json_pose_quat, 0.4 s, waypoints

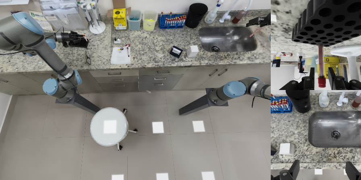R 363 -715 399, 47 2 -88, 2 -100 -1, 87. L 541 560 87, 38 -82 -43, 90 43 -1, 29. Camera -309 27 1039, 32 2 -95, 2 -100 -1
{"right": {"position": [0.363, -0.715, 0.399], "rotation": [0.010, -0.970, -0.009, -0.243], "gripper": 0.087}, "left": {"position": [0.541, 0.560, 0.087], "rotation": [0.448, 0.452, 0.716, -0.287], "gripper": 0.029}}

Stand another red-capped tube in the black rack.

{"left": {"position": [0.533, 0.581, 0.129], "rotation": [0.449, 0.454, 0.715, -0.284], "gripper": 0.028}}
